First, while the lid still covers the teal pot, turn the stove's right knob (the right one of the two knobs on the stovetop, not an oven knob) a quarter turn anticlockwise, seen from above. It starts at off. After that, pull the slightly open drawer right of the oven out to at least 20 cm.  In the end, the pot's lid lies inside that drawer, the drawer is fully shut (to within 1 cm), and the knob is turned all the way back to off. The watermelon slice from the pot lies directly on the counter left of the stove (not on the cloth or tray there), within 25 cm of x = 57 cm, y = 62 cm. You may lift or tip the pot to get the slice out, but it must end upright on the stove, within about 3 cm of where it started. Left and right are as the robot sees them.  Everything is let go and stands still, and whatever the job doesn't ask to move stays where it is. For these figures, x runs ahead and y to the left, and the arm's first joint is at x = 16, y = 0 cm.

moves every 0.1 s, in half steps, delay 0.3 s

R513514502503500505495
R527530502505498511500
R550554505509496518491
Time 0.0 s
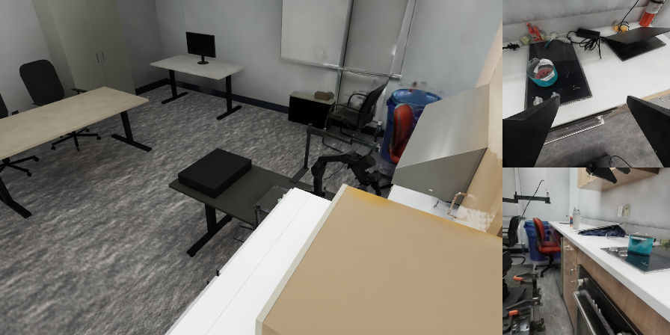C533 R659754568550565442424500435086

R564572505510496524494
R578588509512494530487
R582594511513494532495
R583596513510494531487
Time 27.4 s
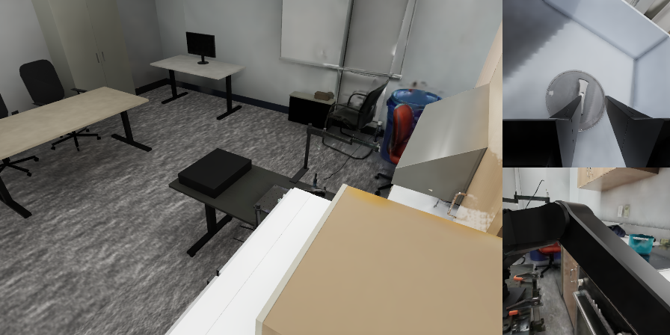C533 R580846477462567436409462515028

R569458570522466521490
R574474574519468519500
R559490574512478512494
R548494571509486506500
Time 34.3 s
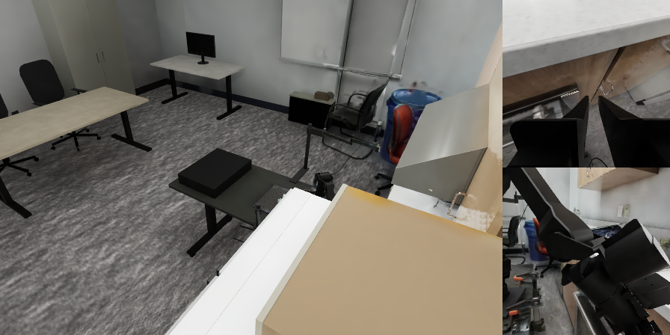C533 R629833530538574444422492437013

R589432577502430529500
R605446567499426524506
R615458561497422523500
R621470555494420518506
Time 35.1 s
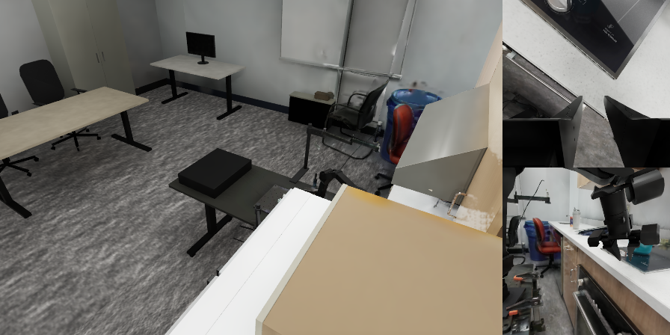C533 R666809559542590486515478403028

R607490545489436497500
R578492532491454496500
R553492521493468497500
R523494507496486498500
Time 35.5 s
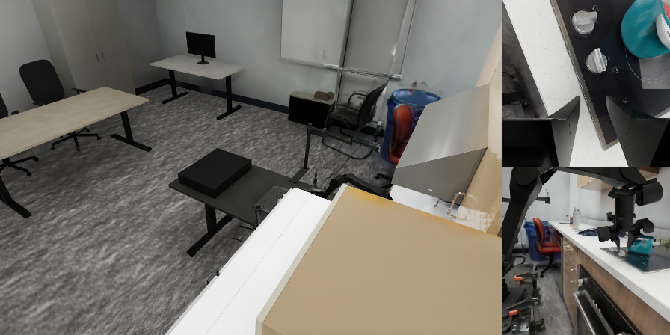C533 R690807569543590505562475426034

R507496500
hold
R501496497
hold
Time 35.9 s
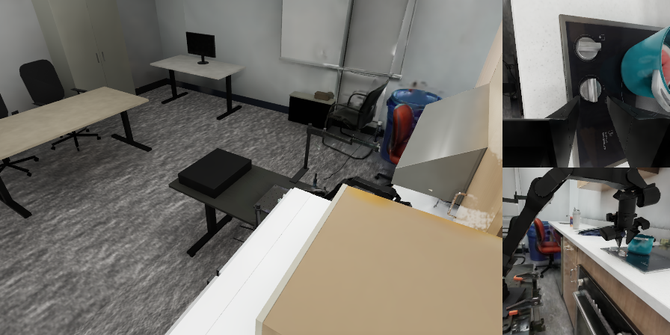C533 R699807573542590511575472440035

hold
R509512499
R518526498
R519532500502500499495
R517528501502500499495
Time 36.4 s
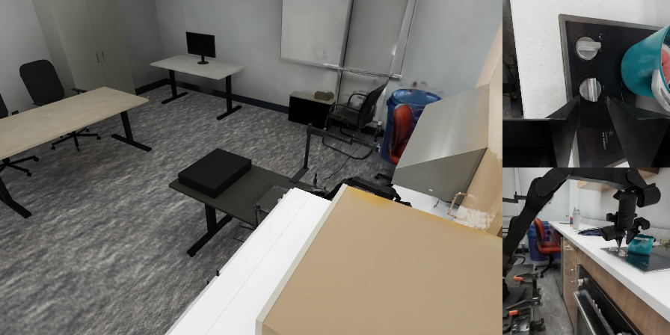C533 R699807573542590510575472440035

R513524502500500500494
R511520503
R506512501500500500470
R503504501502500499473
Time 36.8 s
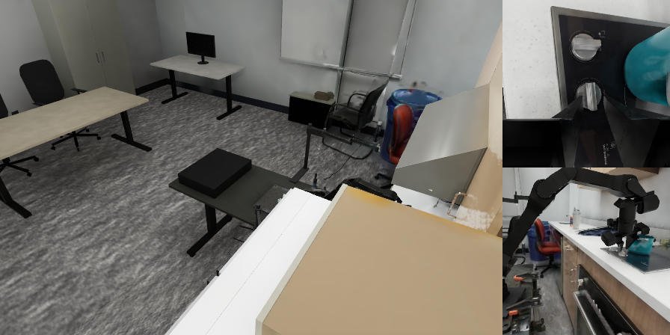C533 R703813573543590511575471440028

R500500500500500500487
R501500497499500498491
R502500499499500498491
R502500499500500500491
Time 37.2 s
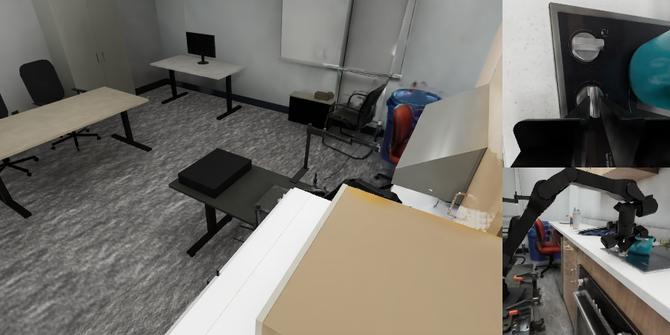C533 R703815573542590511575472440009

R502498499500512500491
R502500499502524499491
R500498500502548496491
R500500500503564498491
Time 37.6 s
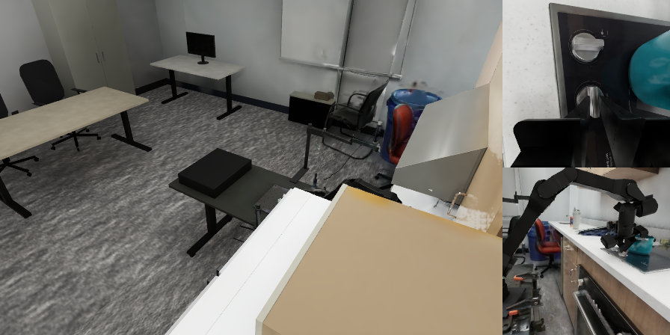C533 R703815574543590511574472439009

R502498499503574498491
R498498497503578498491
R499498498503580498491
R500500500503580498491
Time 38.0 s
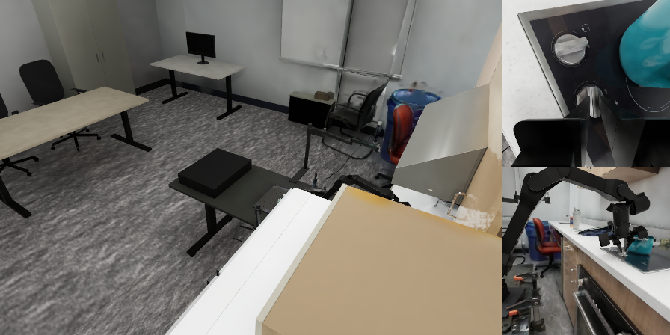C533 R704815573544590496549472417009

R500500500503580498491
R499500498503580498491
R499500498503576498491
R497500499504572500491
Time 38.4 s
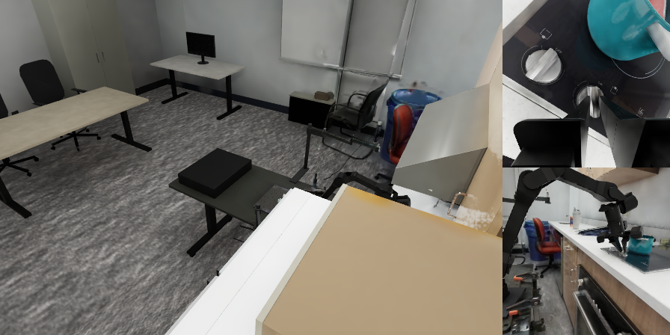C533 R704815573535590474498472404009

R498500501504556500491
R498500501502542499491
R498500501500528500491
R497500499502524499491
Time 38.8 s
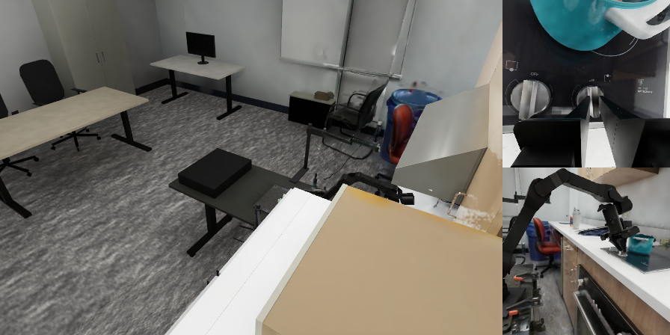C533 R704815573517590460451473417009

R497500499502514499519
R499500498500506500519
R498500501500502500517
hold
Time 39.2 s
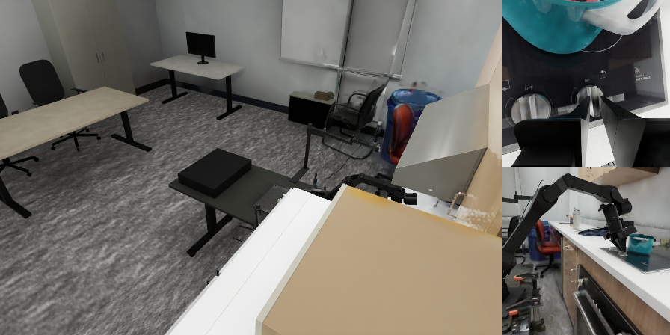C533 R704815573509590458436472428010

hold
hold
hold
hold
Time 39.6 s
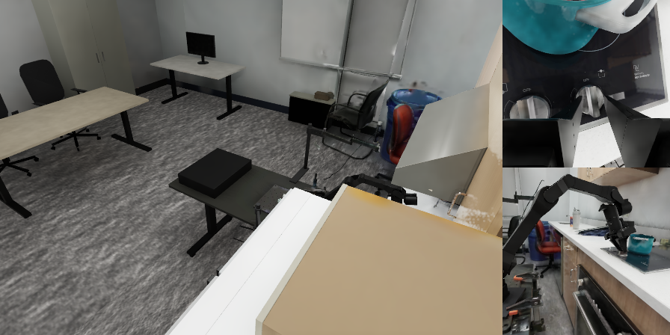C533 R704815573508590458435472429028

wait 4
R498482508
R496462517
R498460515501504490500
R499464510501510483500
R502478499506520468500
R504480491508528455500
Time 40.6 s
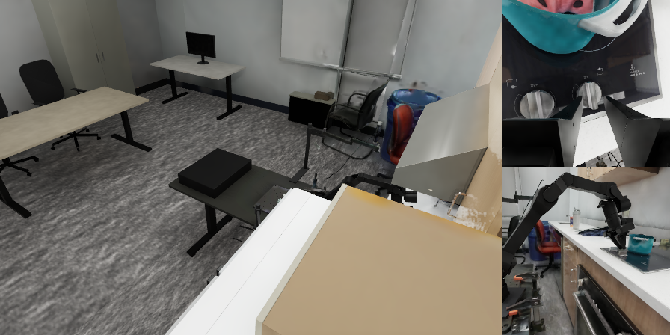C533 R703811575508590458434473429028

R503480486513534441500
R502476485516538434500
R501476486520536429505
R501476486522534428505
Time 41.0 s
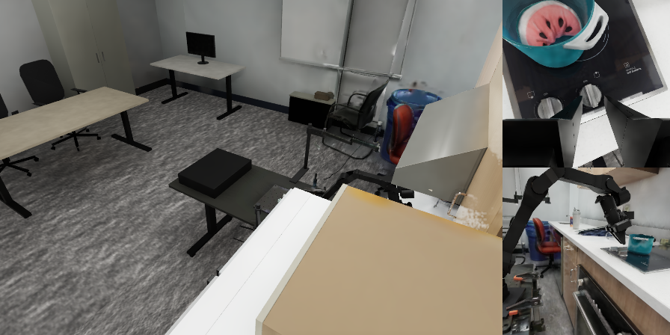C533 R704806574524588459420494441028

R502478485523530427506
R504478483526526428500
R506480482528522427500
R507480484529518426500
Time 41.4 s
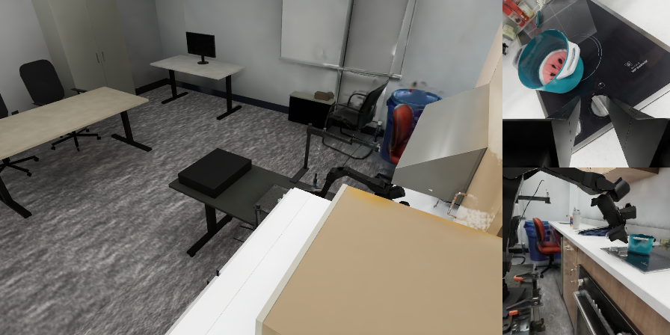C533 R704801571553574459416541466033

R505484485526510432500
R505484485523506439500
R504490491516502457505
R502492496510500470505
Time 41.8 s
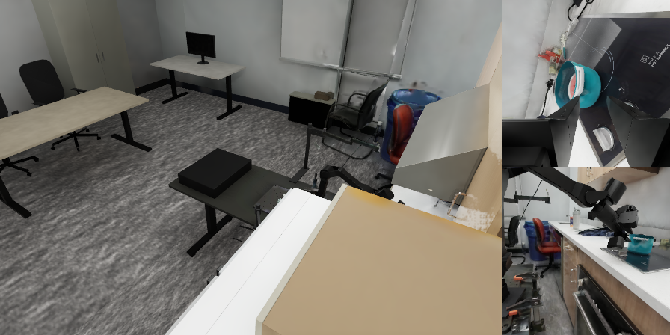C533 R706798567578549460444582491035

R502498499506498487500
hold
hold
hold
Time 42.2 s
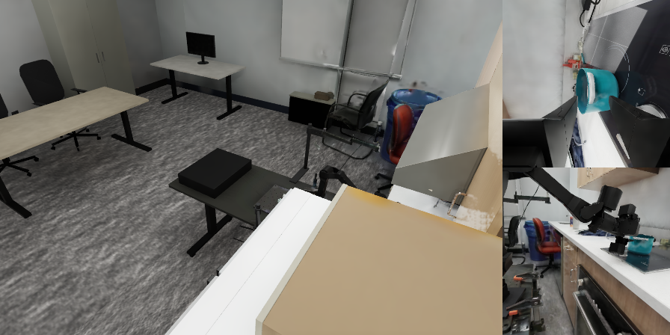C533 R706795565588529462469595501040

hold
R515504493
R527508486499498498500
R533512482499496498495
R532514483500496500495
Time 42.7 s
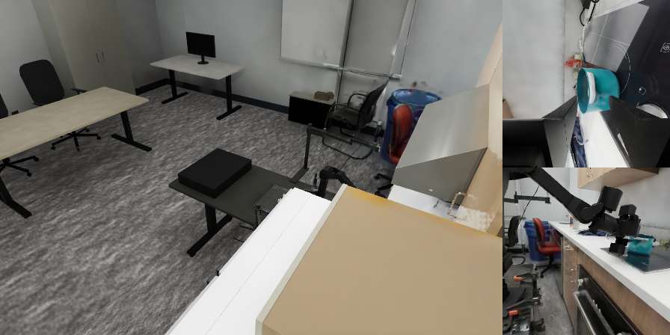C533 R707795565588529463470595502040

R528510488501498502495
R524508490
R521506492500500500495
R519506489
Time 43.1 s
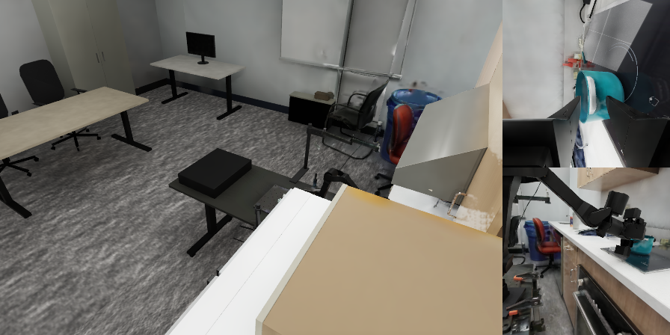C533 R713798562589529464470595502033

R513504494500500500469
R503500498500500500470
R500502500500500500485
R500504500500500500494
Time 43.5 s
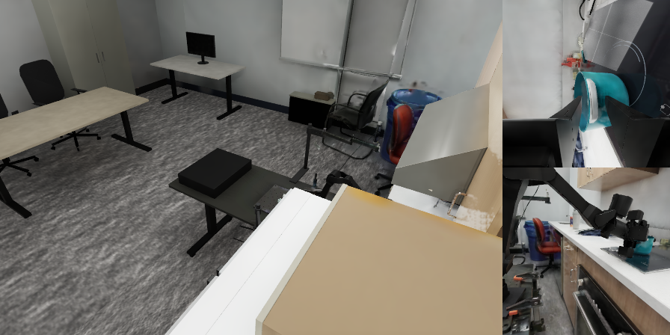C533 R717799560589529465470595501022

R498502501501500502494
R498504501501500502494
R498488501
R498474501
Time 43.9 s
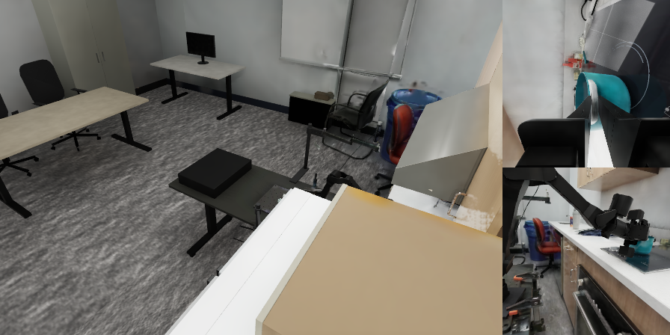C533 R717799560589528464470596501006

R498456501498500497494
R500444500495498491494
R498446501494498490494
R498456501495498491494
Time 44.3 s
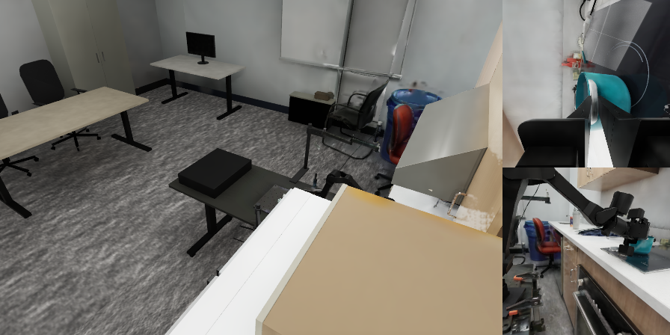C533 R717797560589530465469595502006

R498474501497500495494
R500484500
R500494500
R501494502
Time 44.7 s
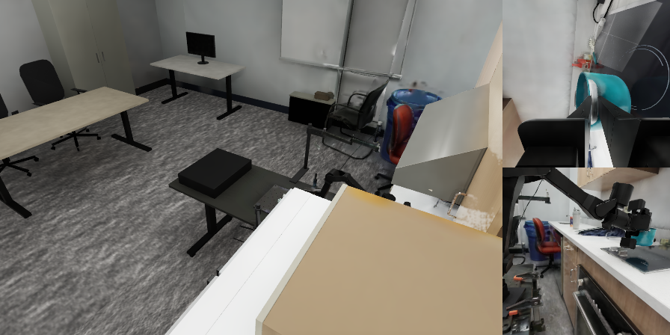C533 R717788560590524464474597498006

R500496500
R500494500
R500496500
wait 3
R511494519500496500494
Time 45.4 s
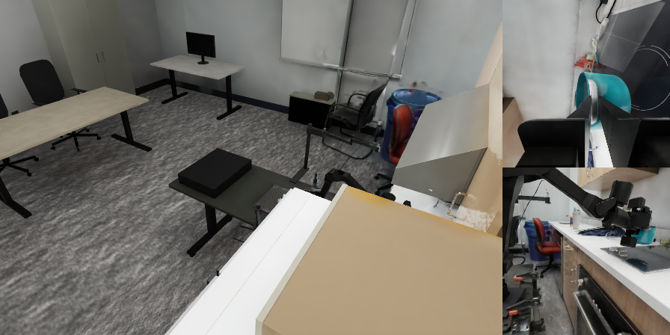C533 R717787560591523464475597498006

R523492538500492500494
R542490568497488499494
R556488588496484500494
R567496602490480504494
R568500604483480503494
R563504602463484509494
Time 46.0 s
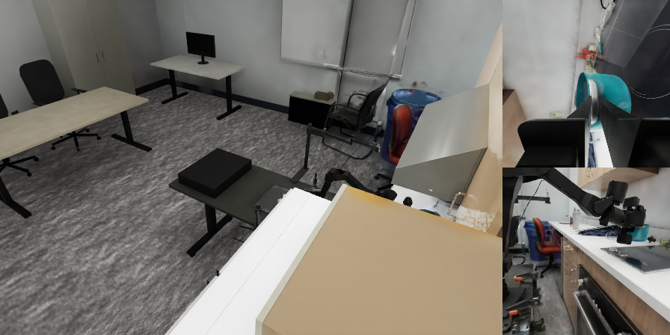C533 R723786569593522470475597496006

R557504597445488510494
R542496580432492511494
R531494566425494511494
R522498555425498511494
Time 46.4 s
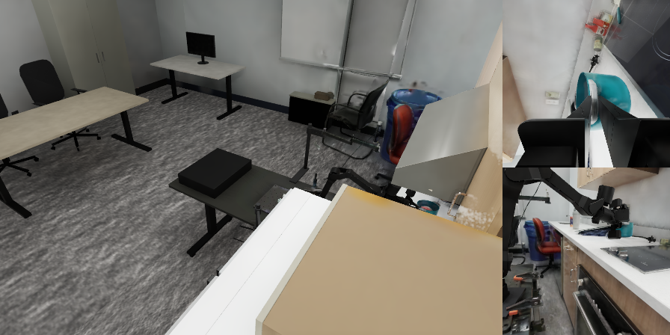C533 R736785591595522479473593475006

R519504554425500511494
R516514553428502509494
R512522551433502509494
R510528550434502507494
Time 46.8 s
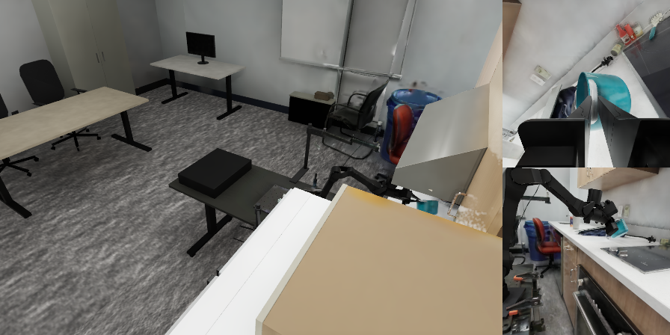C533 R742785604595516475470565430006

R509530549434502507494
R508528547437504508494
R507522545441504508494
R505516542446504507494
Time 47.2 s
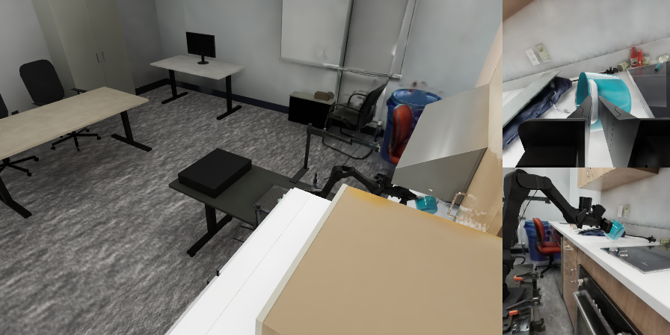C533 R745789615595507470469524408006

R503508540449502505494
R505508539451502504494
R505508535452502506494
R505508535454504505494
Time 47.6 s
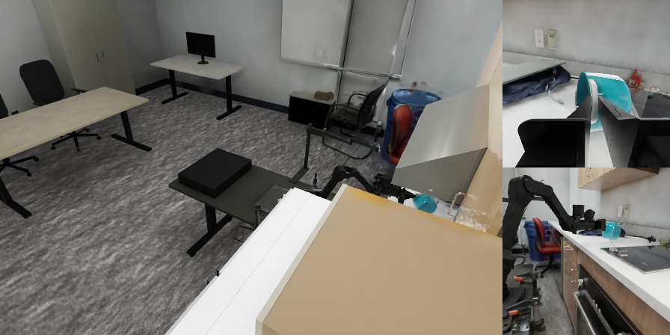C533 R746792624595499469469484406006

R504510533455504507494
R502508527464502506494
R502506522472502503494
R500506512485500502494
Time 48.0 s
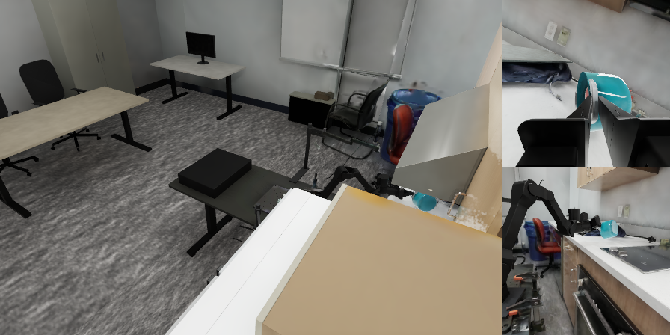C533 R747793631595492470470453417006

R499506503
hold
hold
hold
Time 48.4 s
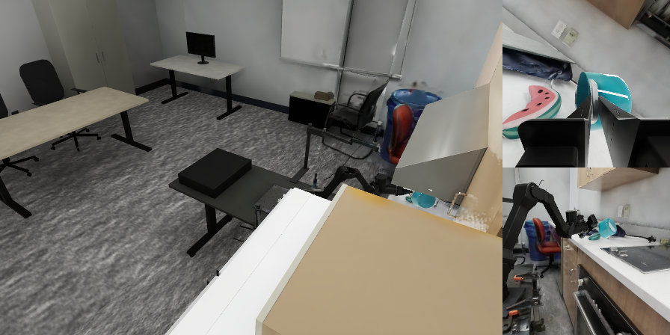C533 R747794635595488472471439426006

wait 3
R497492488513502499494
R494480475524500497494
R492466456544500494494
R488460439559500492494
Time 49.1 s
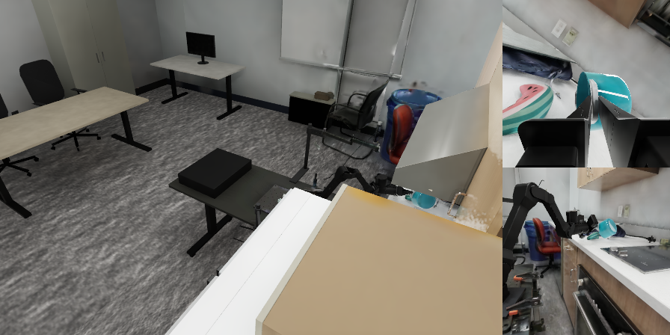C533 R747794634595489472471440426006

R484462432571500489494
R483472431575498489494
R484476432575498489494
R485480434576498491494
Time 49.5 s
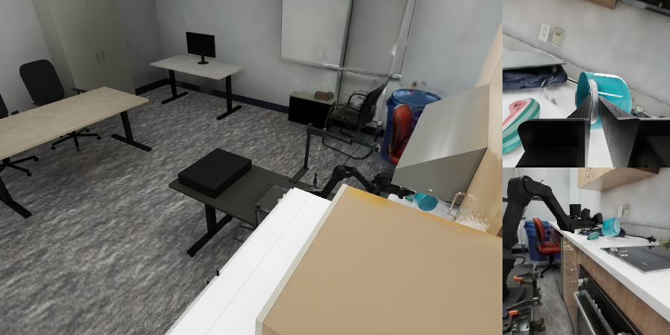C533 R745788624594495467468468411006

R484482432576498491494
R484484432575498489494
R481492434575500489494
R477492432576502486494
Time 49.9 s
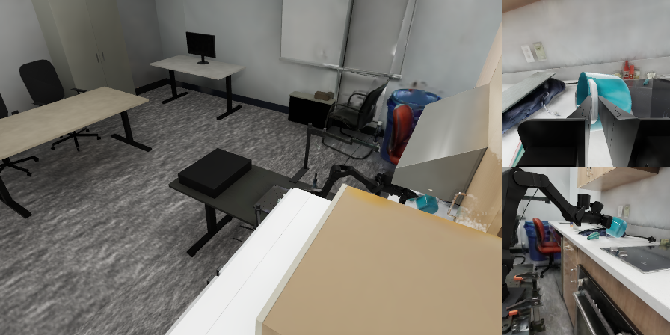C533 R742783610594507466465521409006

R474502431576502486494
R471510433575502485494
R464512426575506485494
R460520419573508486494
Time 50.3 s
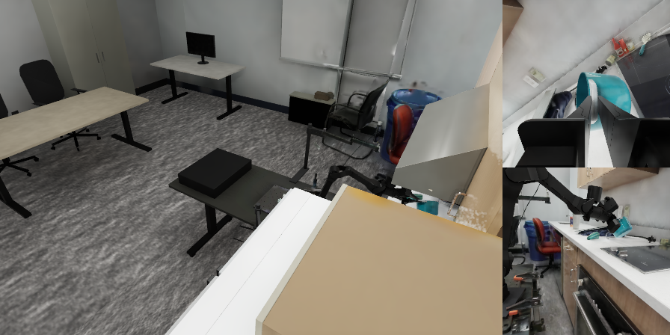C533 R738781597594517470467567434006

R451520413559512490494
R444520405544516492494
R444522408524516497494
R446520411512516500494
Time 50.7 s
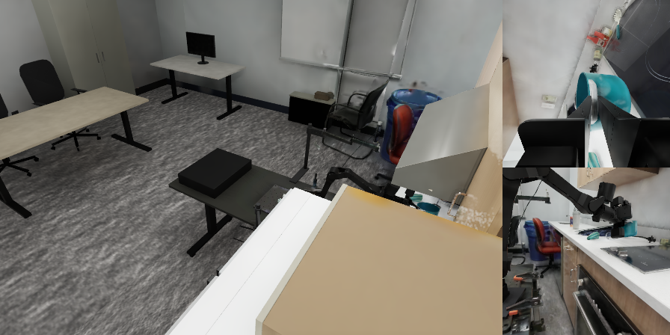C533 R730784581594522473472594479006

R461532437506512501494
R477546462504508502494
R493548485
R499544494
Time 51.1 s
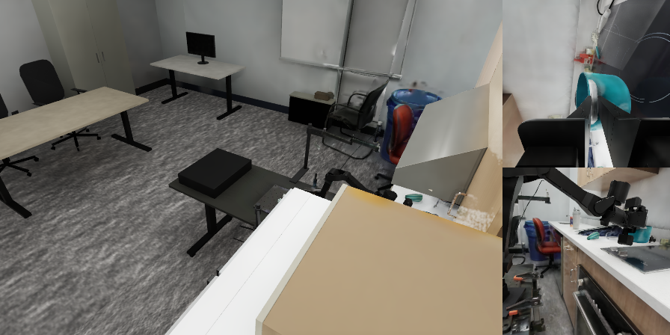C533 R719788563590525465473596498006

R502534499
R501526502
R500516500
R500506500
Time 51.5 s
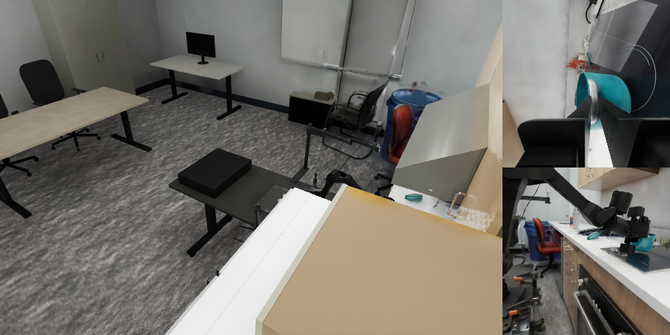C533 R717796559589526463472596500006

hold
hold
R500502500500500500535
R500502500500500500535
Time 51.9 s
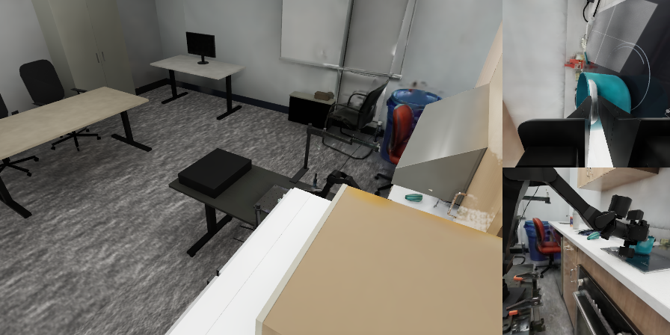C533 R717799560589526463472596500006

R484496508500500500529
R466492514500500500507
R451482520
R444468523
R440452525
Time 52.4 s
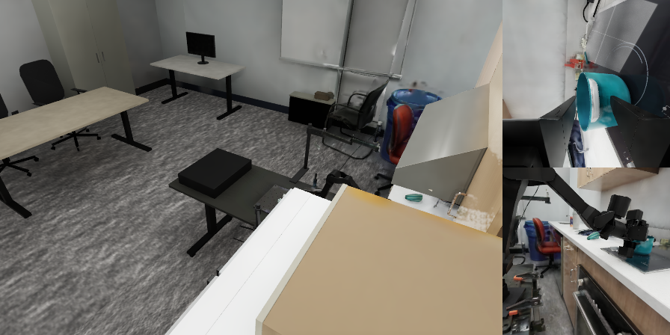C533 R715798561589526463472596500041

R443440526
R458450519
R471466513
R485484507
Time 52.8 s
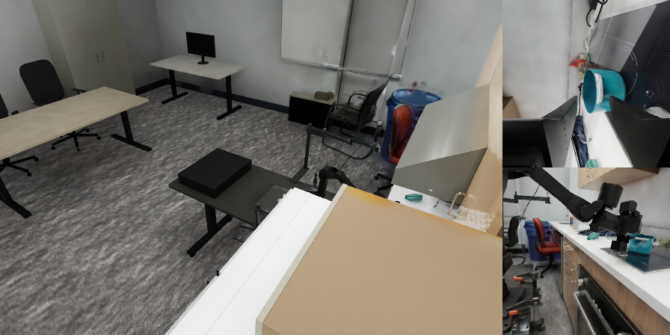C533 R704790565590525463473596500040

R495494503
hold
hold
hold
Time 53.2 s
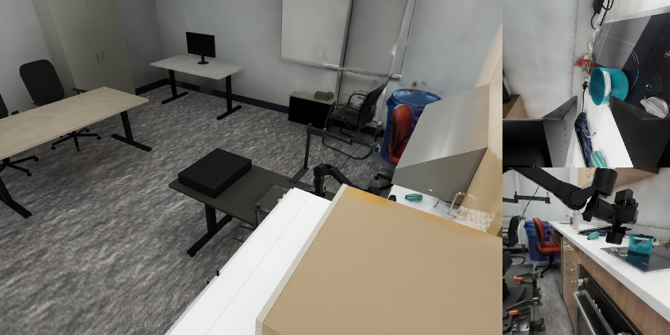C533 R699783567590525463473596500040

hold
hold
hold
hold
